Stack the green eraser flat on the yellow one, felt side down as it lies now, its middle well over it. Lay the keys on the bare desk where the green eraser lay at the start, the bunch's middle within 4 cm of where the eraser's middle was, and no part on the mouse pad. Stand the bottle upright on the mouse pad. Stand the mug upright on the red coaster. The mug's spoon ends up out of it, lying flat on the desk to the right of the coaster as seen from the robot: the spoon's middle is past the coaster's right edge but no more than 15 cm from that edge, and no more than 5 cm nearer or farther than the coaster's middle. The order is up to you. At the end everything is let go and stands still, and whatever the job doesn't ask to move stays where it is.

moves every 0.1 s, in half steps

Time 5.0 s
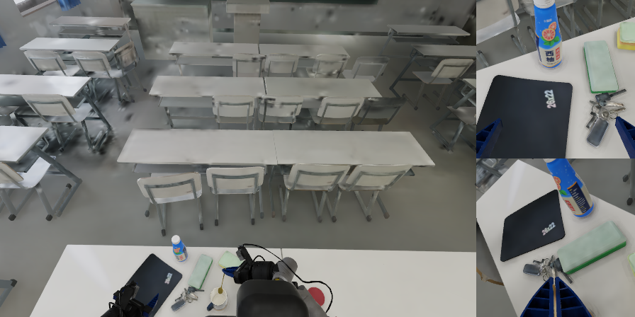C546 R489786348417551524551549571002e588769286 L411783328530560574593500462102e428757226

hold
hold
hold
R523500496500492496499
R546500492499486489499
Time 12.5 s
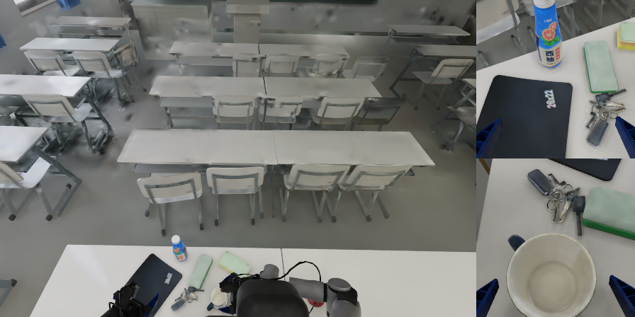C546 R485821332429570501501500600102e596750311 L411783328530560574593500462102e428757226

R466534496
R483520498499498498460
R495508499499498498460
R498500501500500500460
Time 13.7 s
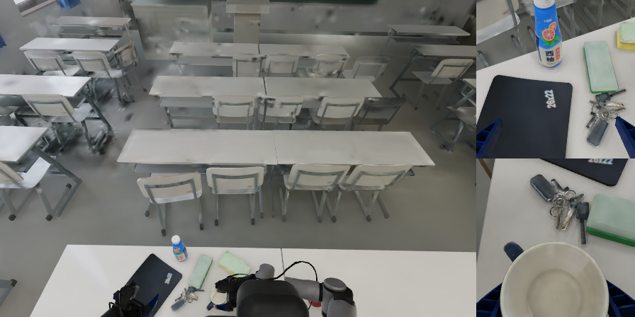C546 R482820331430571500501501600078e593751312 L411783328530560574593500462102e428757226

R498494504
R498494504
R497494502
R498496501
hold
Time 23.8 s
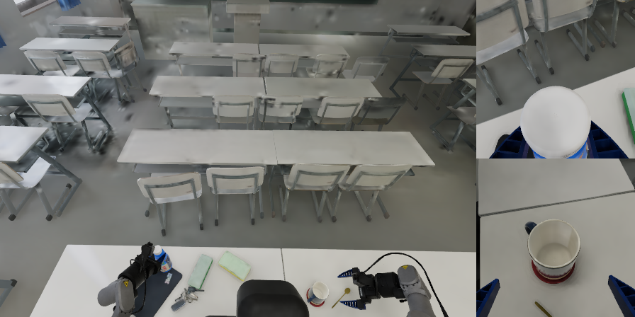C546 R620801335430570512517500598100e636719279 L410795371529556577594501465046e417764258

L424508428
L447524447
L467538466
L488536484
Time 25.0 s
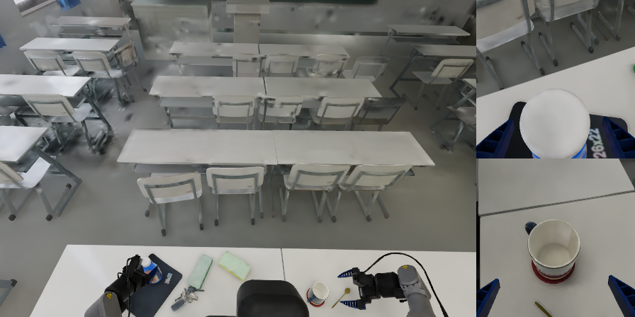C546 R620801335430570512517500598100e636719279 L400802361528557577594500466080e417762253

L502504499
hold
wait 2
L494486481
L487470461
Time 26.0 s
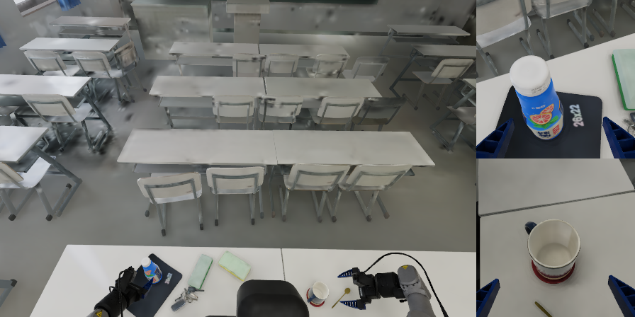C546 R620801335430570512517500598100e636719279 L405792343528559576594500465080e421759237

L628520457490500503500
L627536472491500505500
L625554498492502502505
L616568517492500502505
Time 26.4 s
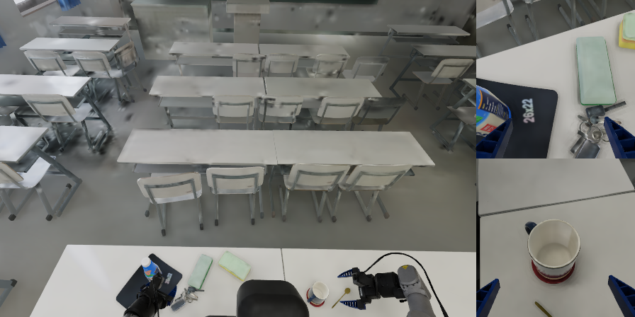C546 R620801335430570512517500598100e636719279 L429802339525565571594501466083e434763230

L604578542494500501508
L596584556494502501506e522534543
L581586562494502501509e505530553
L574586561494504501506
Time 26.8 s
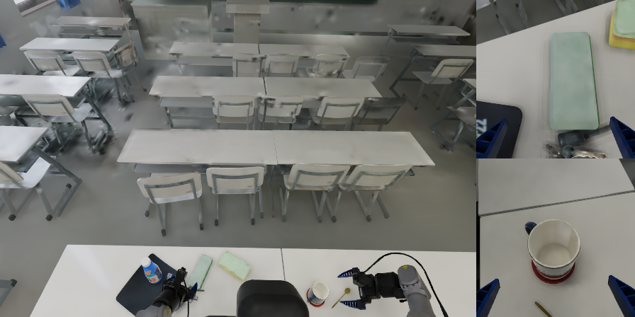C546 R620801335430570512517500598100e636719279 L447820350524569568594501466093e440770237

L554562547496502500508
L539538533497500499506
L516518516e481500515
L507504508e472494504
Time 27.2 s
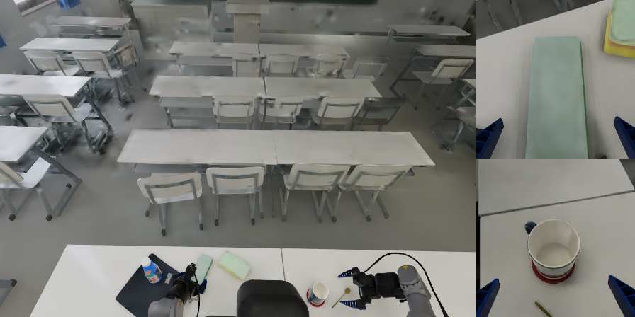C546 R620801335430570512517500598100e636719279 L454827356524570567594500466100e443773244

hold
hold
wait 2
L504514511
L509526525
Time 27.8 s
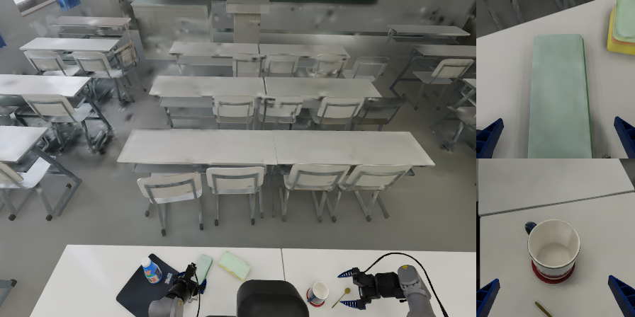C546 R620801335430570512517500598100e636719279 L454829357524571566594500466100e441773246

L515532535e486506536
L515534538e481504539
L514536536
L515536535
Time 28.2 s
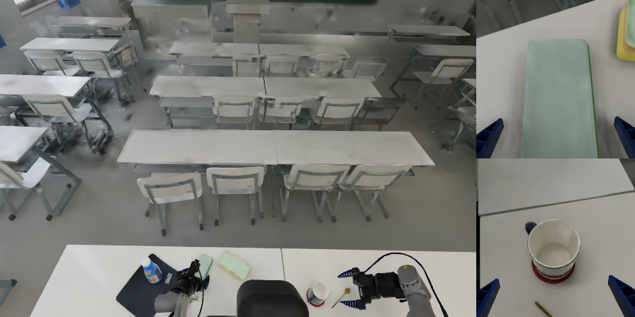C546 R620801335430570512517500598100e636719279 L456835363524571566594500466100e439774252

L515528531
L512522525e488500528
L506510515500500500460e484498516
L500502504501502502460
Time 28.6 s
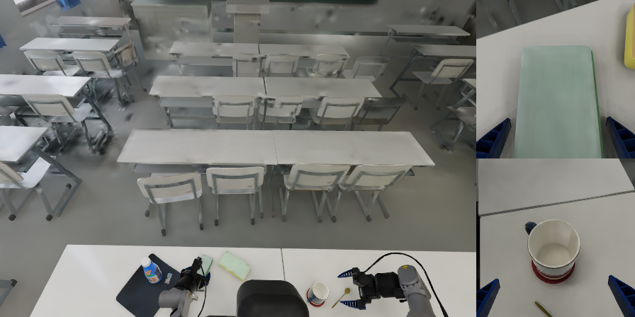C546 R620801335430570512517500598100e636719279 L458840368524571566594500466077e438775258

L501498502500502500460
L500498500500500500460
L501498502500500500460
L503500501502500499460
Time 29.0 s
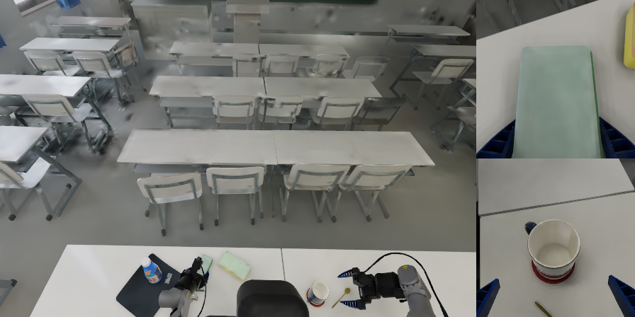C546 R620801335430570512517500598100e636719279 L458840368524571567594500465069e438775258

L500486500
L499476498
L497466502
L497468502
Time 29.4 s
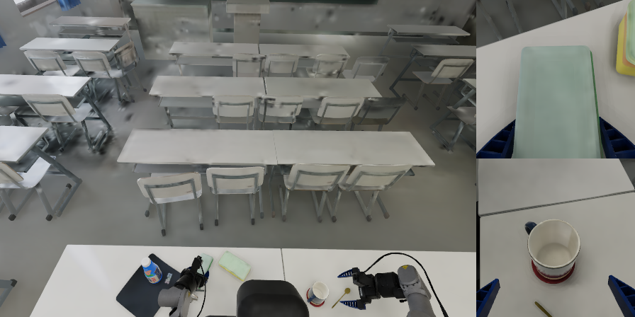C546 R620801335430570512517500598100e636719279 L458835368525571566594500465069e438774257

L497480502
L497492502e487496501
L496498500e488496502
hold
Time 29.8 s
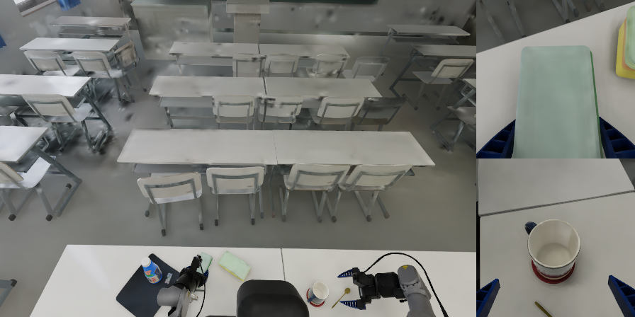C546 R620801335430570512517500598100e636719279 L458834368524571567594500466069e436774257

hold
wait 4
L514480501500510500490
L530458504500520500490
L564430512501540502490
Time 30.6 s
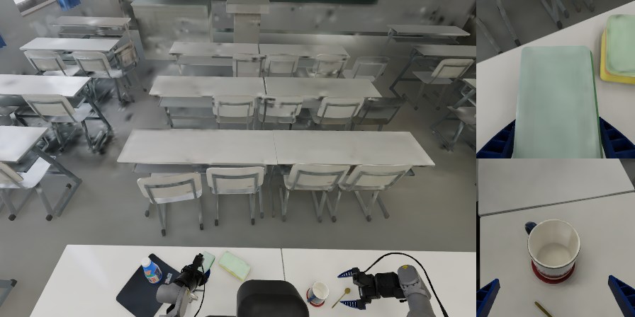C546 R620801335430570512517500598100e636719279 L463828368532571563589500455069e433773260

L593414514501554502490
L619436520502558499490
L632468522502558499490
L634504518500554500490
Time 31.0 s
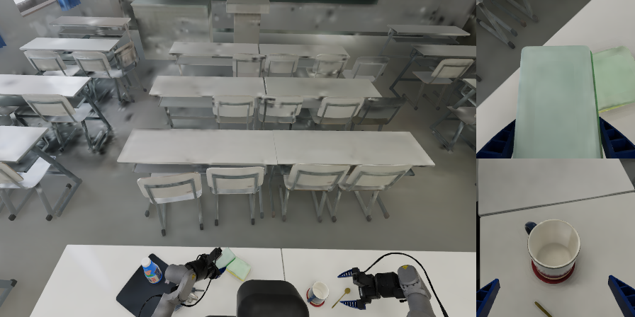C546 R620801335430570512517500598100e636719279 L487819371555571545564500423069e428770277

L626518520500550500490
L584538510500532500490
L539548508500514500490
L512544500
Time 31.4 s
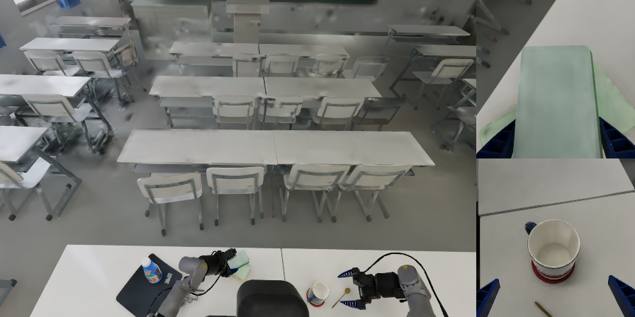C546 R620801335430570512517500598100e636719279 L501827373562571534547501412069e434770289

L507524501
L504510502499500498524
L503504501499500498524
L501500502500500500520e511504499
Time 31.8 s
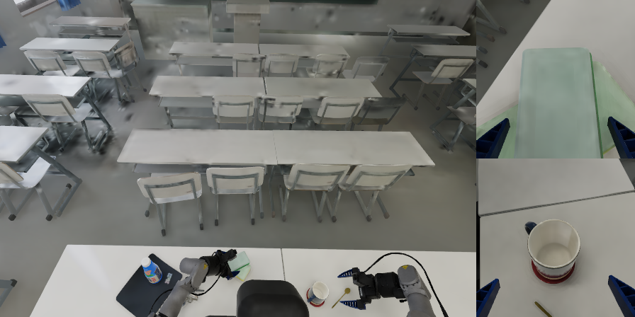C546 R620801335430570512517500598100e636719279 L502829373563571533547500412089e435770289

hold
hold
hold
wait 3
L483482491
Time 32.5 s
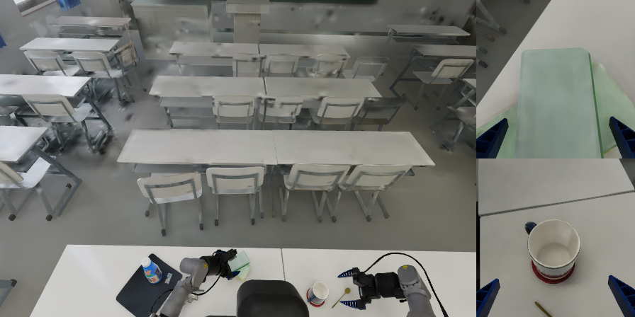C546 R620801335430570512517500598100e636719279 L502828372563571533547500412091e435770288

L468464484
L436442468
L413430453499500503500
L393468437495496512494
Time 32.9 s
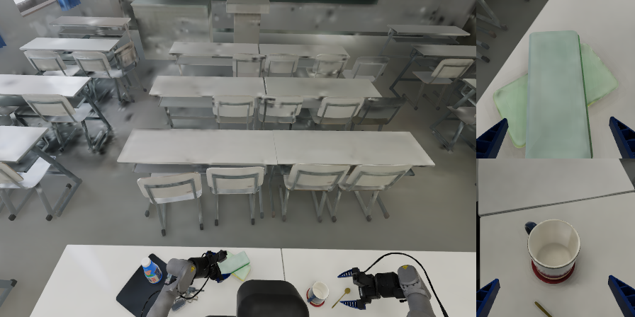C546 R620801335430570512517500598100e636719279 L488817365561572533547500412090e424767280

L387508426491494517494
L384528417486494520490
L383526419489494520493
L385526418489494520490
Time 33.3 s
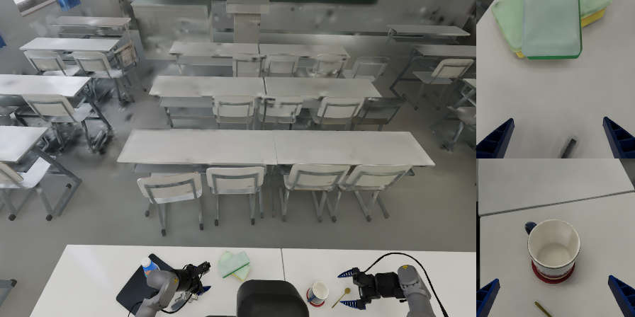C546 R620801335430570512517500598100e636719279 L464822349549582529551500414079e413760266

L383528415488494519493
L384526417488494519490
L384526417489492520493
L392524423490494519490
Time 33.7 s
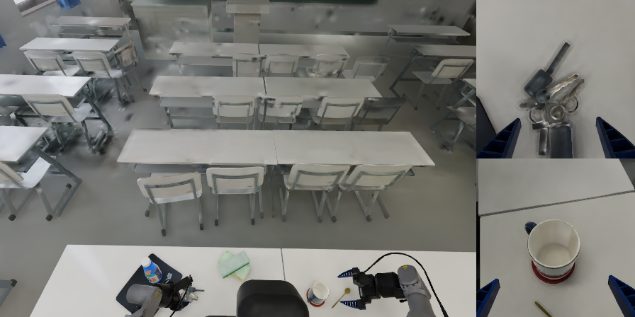C546 R620801335430570512517500598100e636719279 L440827332536590524555500416066e406752253

L396524426489494518493
L425516448493496511490
L452510465495496507493
L479504484
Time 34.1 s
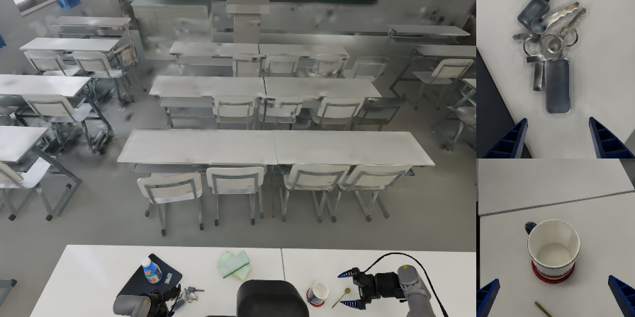C546 R620801335430570512517500598100e636719279 L427831322529594520557500418055e404746246

L493502495
hold
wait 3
L504518507
L510538510
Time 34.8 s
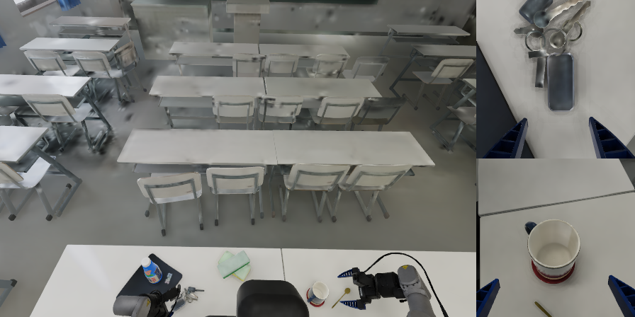C546 R620801335430570512517500598100e636719279 L427833323527594520557501418055e405747247

L518546508
L519544510
L516534507
L514524504
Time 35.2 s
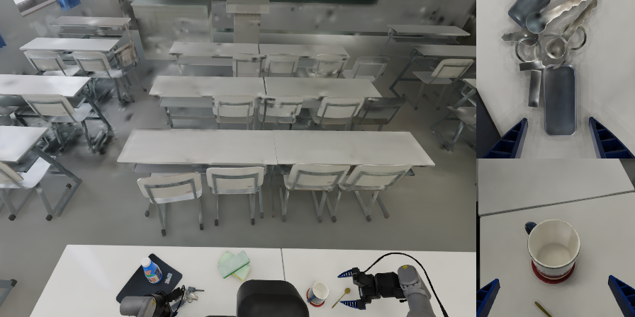C546 R620801335430570512517500598100e636719279 L429841325528594520557501418055e407752249

L507512501499502498460
L504504500499502498460
L502502499500500500460
L503502498500500500473
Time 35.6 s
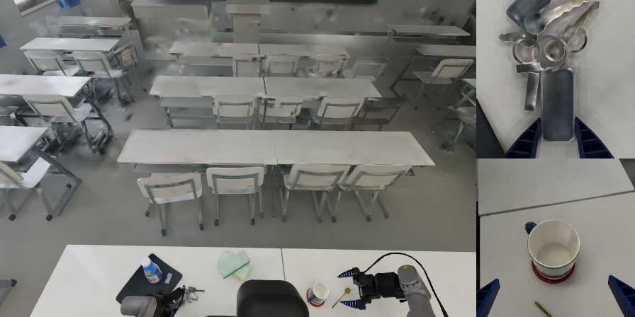C546 R620801335430570512517500598100e636719279 L429842325528594520557501418028e408753250

L503500498500500500473
L504502495499500498473
L502486496
L502470499
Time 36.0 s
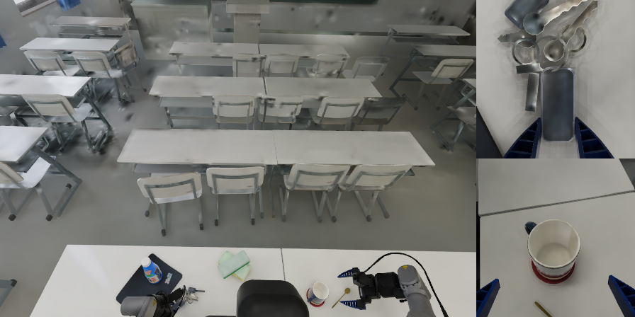C546 R620801335430570512517500598100e636719279 L430840324529594519557500418028e407752249

L498460504
L498462504
L497478502
L497490502
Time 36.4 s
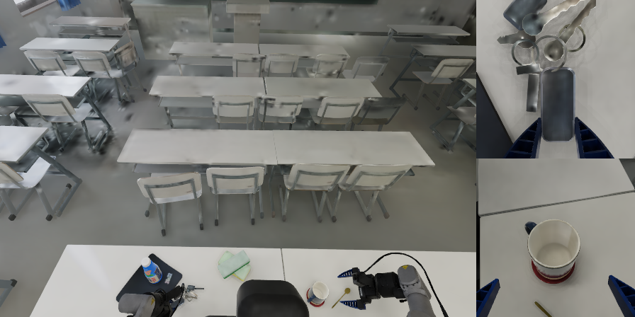C546 R620801335430570512517500598100e636719279 L430835325529594520557500418028e406750249

L498498501
hold
hold
hold
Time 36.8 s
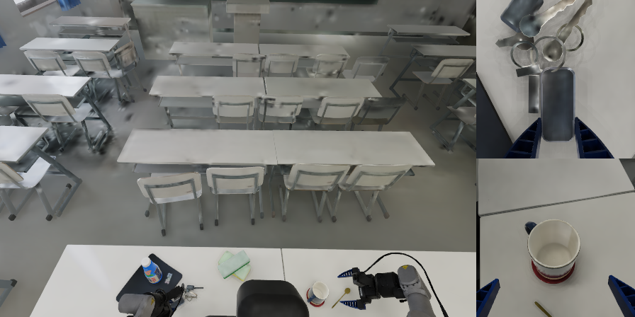C546 R620801335430570512517500598100e636719279 L430835324529594520557500418028e406750249

hold
hold
hold
hold
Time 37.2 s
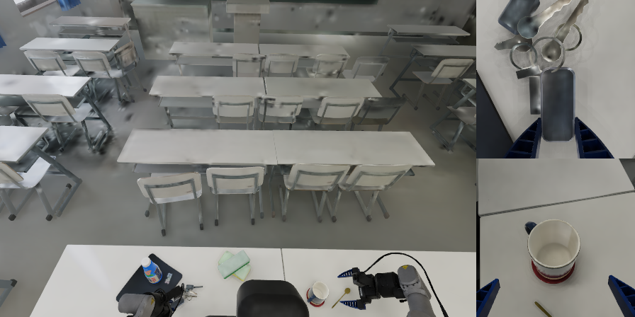C546 R620801335430570512517500598100e636719279 L430835325529594520557500418028e406750249

hold
hold
hold
hold
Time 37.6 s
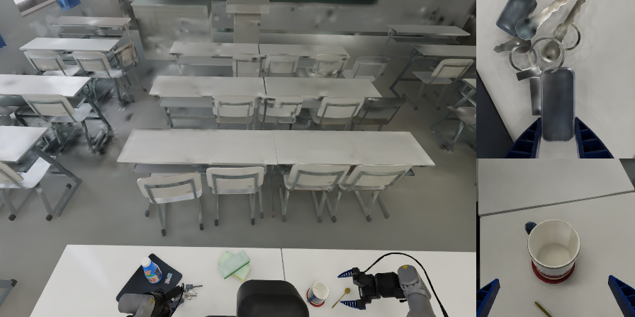C546 R620801335430570512517500598100e636719279 L430834325529594520557500418028e406750249

hold
hold
hold
L515500519500490500490
L531498538500480500490
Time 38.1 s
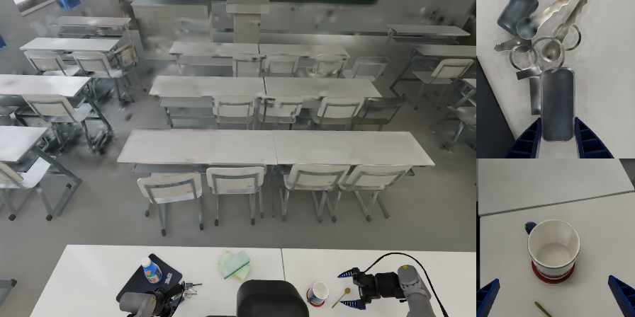C546 R620801335430570512517500598100e636719279 L431834327527594521562500422028e407752251

L564498572500466500490
L580500597500454500490
L591498607503454498490
L586502598502456499490
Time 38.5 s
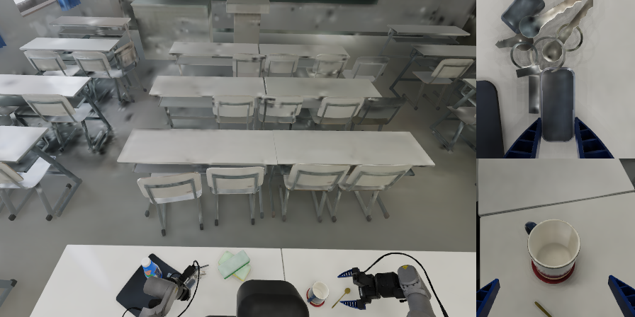C546 R620801335430570512517500598100e636719279 L445835346517594529585500447028e416763262

L561522567502470499490
L542536541502484499490e529518539
L516538512498492501490e505502520
L506526503
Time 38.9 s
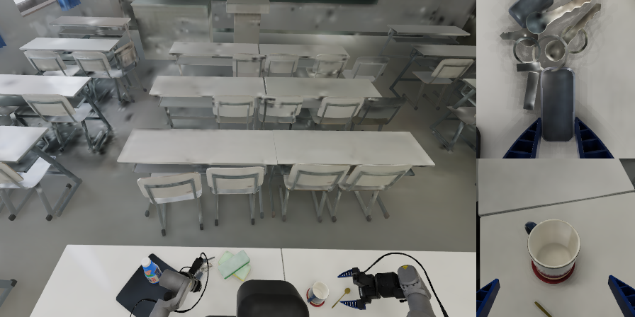C546 R620801335430570512517500598100e636719279 L452840354514594532591500458028e423768270

L499516498498500501519
L502508499500500500519
L503504498500502500515
L501504495
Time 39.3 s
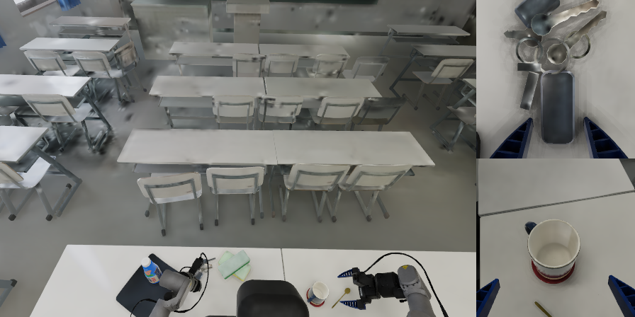C546 R620801335430570512517500598100e636719279 L452841354514594532590501457046e423768270

L503504494
L501504495
L500502496
hold
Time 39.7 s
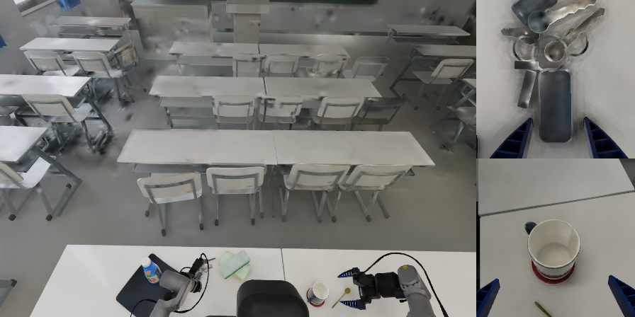C546 R620801335430570512517500598100e636719279 L452842354514594531590501457046e423768270

hold
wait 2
L498478492
L494454485
L485416478502498499512
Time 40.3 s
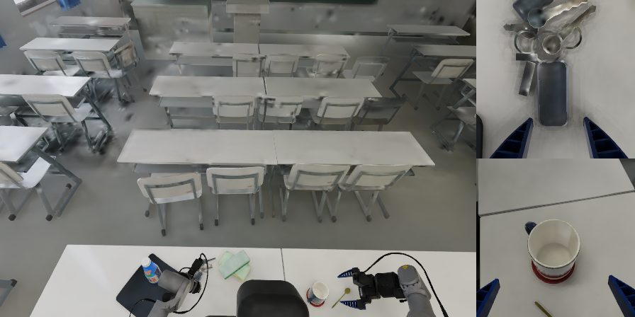C546 R620801335430570512517500598100e636719279 L451835351515594531590500457048e420766269

L479392468500498500512
L478382466503500501529e429442488
L479382468503500501523e423430493
L480412472501502502534
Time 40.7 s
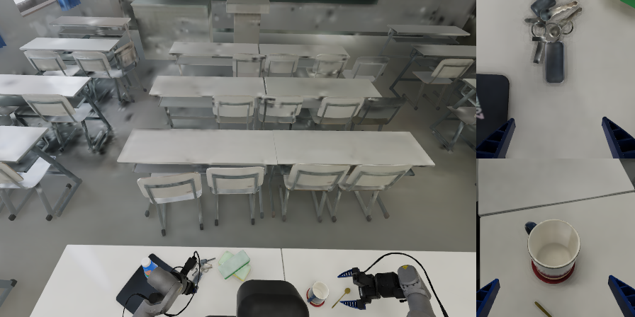C546 R620801335430570512517500598100e636719279 L448812344515594531590500457084e408756266

L487436485501500502524
L492470491500500500512e476470502
L497488502e483478503
hold
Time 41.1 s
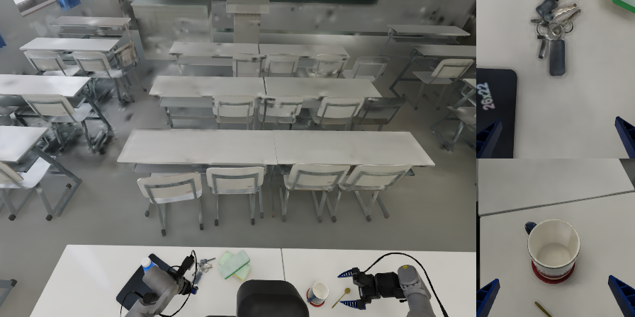C546 R620801335430570512517500598100e636719279 L446806342515594531590500457102e404751266

hold
hold
hold
hold
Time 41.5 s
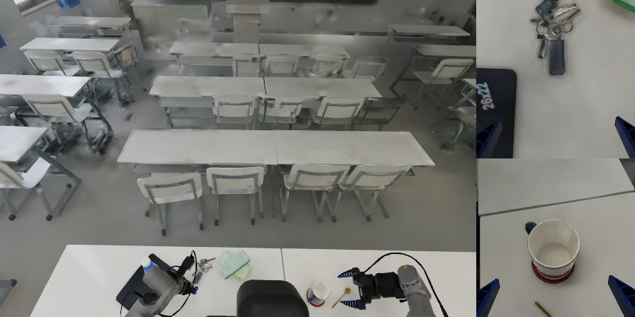C546 R620801335430570512517500598100e636719279 L446806342515594531590500457102e404751266

hold
hold
hold
hold
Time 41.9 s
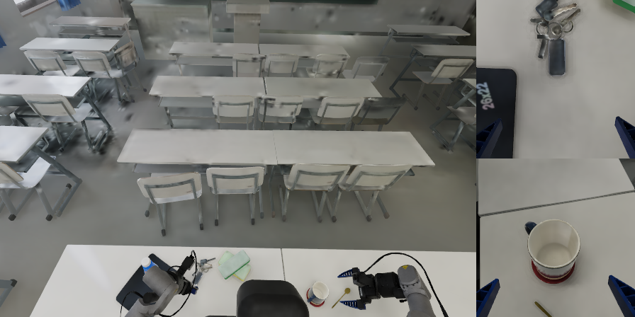C546 R620801335430570512517500598100e636719279 L446806342515594531590500457102e404751266

hold
hold
hold
hold
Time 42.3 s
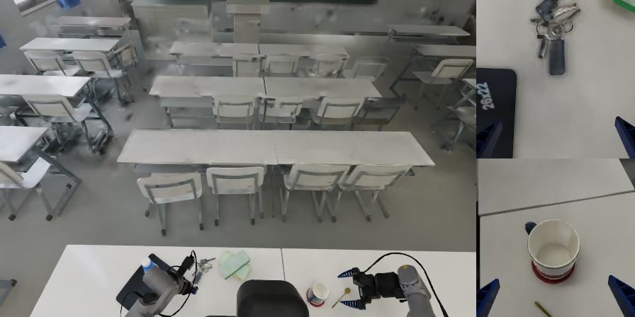C546 R620801335430570512517500598100e636719279 L446807342515594531590500457102e404751266

done
